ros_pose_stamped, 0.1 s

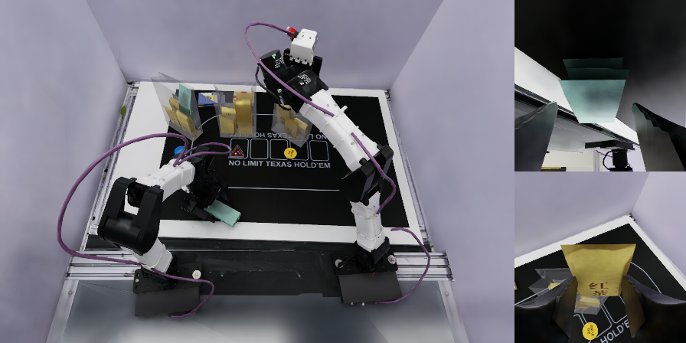R 477 -148 351, 77 -60 -21, -59 -80 14, 51. L 206 151 37, -8 -14 -99, 83 -56 1, 86. Camera -147 67 933, 48 -6 -88, -8 -100 2
right_pose: {position: {x: 0.4766, y: -0.1476, z: 0.3509}, orientation: {x: 0.752, y: -0.201, z: 0.577, w: 0.247}}
right_gripper: {position: 0.0513}
left_pose: {position: {x: 0.2061, y: 0.1509, z: 0.0373}, orientation: {x: 0.880, y: 0.468, z: -0.070, w: 0.042}}
left_gripper: {position: 0.0856}

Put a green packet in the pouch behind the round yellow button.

right_pose: {position: {x: 0.5011, y: -0.1463, z: 0.3545}, orientation: {x: 0.733, y: -0.237, z: 0.595, w: 0.230}}
right_gripper: {position: 0.0353}
left_pose: {position: {x: 0.2061, y: 0.1508, z: 0.0373}, orientation: {x: 0.880, y: 0.468, z: -0.070, w: 0.041}}
left_gripper: {position: 0.0859}
